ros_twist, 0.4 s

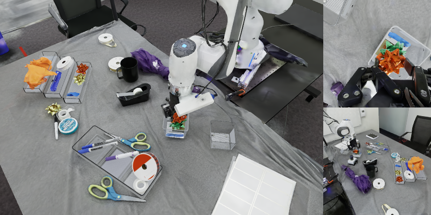R 481 79 78, -1 0 -100, 97 -25 -1, 60. Camera 898 481 852, -40 -48 -78, -77 64 0

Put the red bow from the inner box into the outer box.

twist: {linear: {x: 0.000, y: -0.001, z: 0.000}, angular: {x: 0.00, y: 0.01, z: -0.02}}
gripper: {position: 0.020}
